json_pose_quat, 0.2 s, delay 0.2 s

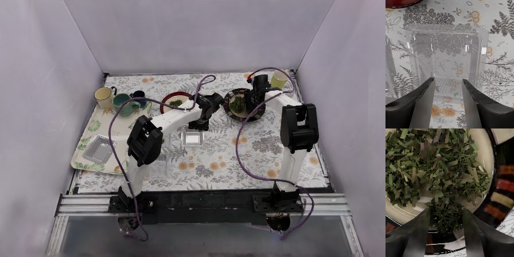R 470 -255 45, 53 7 -85, 15 -99 1, 38. L 323 33 96, 40 16 -90, -2 -98 -19, 32. Camera -183 28 944, 51 2 -86, 0 -100 -2
{"right": {"position": [0.470, -0.255, 0.045], "rotation": [0.015, -0.958, -0.074, -0.276], "gripper": 0.038}, "left": {"position": [0.323, 0.033, 0.096], "rotation": [0.090, -0.975, 0.031, -0.202], "gripper": 0.032}}

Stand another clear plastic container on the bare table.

{"right": {"position": [0.488, -0.178, 0.157], "rotation": [0.021, -0.947, -0.072, -0.314], "gripper": 0.034}, "left": {"position": [0.294, 0.183, 0.133], "rotation": [0.073, -0.969, 0.096, -0.214], "gripper": 0.036}}
